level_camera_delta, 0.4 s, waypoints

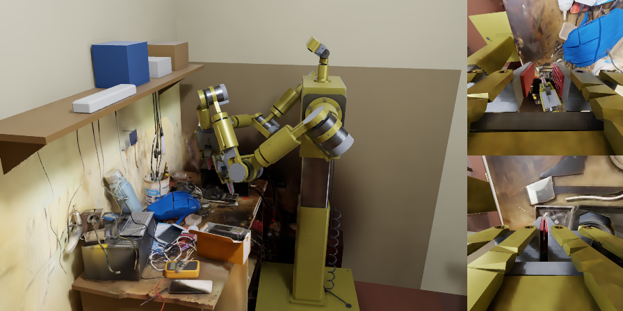R -11 872 1885, 25 97 -7, -94 26 24, 1. L -84 636 1614, 10 92 39, -97 0 23, 28. Camera 928, 0 34 94, 100 0 0

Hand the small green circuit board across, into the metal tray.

R499512504500500500499 L500500500500500500501
